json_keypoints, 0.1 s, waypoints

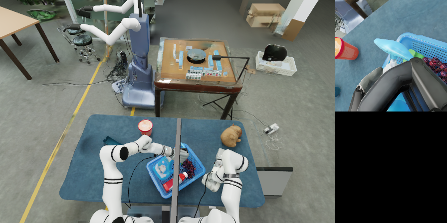R 411 -347 153, 21 9 -97, 85 -50 14, 66, tips 0 81 137, -11 135 157, -15 76 85, -31 80 76, -49 80 72. L 429 -76 226, 64 0 -77, -44 -82 -37, 31, tips 3 93 120, 21 124 141, 24 82 98, 35 81 74, 51 81 66. Camera -63 19 1266, 62 -1 -79, 1 -100 3
{"right": {"points": [385.8, -357.7, 270.1, 374.7, -325.7, 147.3, 447.8, -368.6, 159.3], "thumb": [0.0, 80.5, 136.5], "index": [-11.4, 135.4, 157.1], "middle": [-14.7, 76.4, 85.4], "ring": [-30.8, 80.3, 75.9], "little": [-48.6, 80.2, 71.7]}, "left": {"points": [351.8, -75.9, 317.9, 417.9, -96.6, 216.6, 440.2, -54.4, 235.5], "thumb": [3.1, 93.2, 120.0], "index": [20.9, 124.2, 141.3], "middle": [23.7, 82.4, 98.5], "ring": [34.5, 80.8, 74.4], "little": [50.9, 81.2, 66.1]}}

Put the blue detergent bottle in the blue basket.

{"right": {"points": [385.8, -358.5, 270.3, 371.9, -324.6, 147.2, 450.3, -370.7, 159.9], "thumb": [0.2, 81.9, 135.5], "index": [-11.5, 134.9, 157.1]}, "left": {"points": [355.4, -76.1, 282.5, 425.4, -84.1, 184.8, 434.1, -67.5, 191.8], "thumb": [3.2, 93.0, 120.4], "index": [20.9, 124.3, 141.3]}}
